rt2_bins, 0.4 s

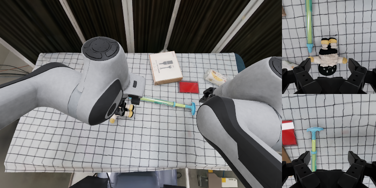R 446 -252 207, 1 1 -100, -100 5 -1, 79. L 462 80 202, 1 -1 -100, -100 7 -1, 79. Camera 298 -3 724, 36 2 -93, 9 -100 1

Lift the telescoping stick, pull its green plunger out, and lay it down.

0 149 126 97 128 127 125 21 151 100 99 128 128 125 21
